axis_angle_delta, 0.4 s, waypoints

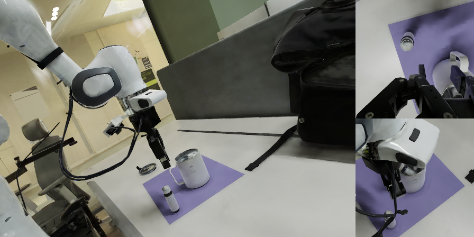R 410 -114 132, 2 -1 -100, 45 89 0, 42. Camera 174 -697 364, 48 85 -20, 76 -52 -38

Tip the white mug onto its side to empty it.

position: 2.1 2.4 0.9; rotation: 0.41 0.89 -0.21 1.1; gripper: 4.2
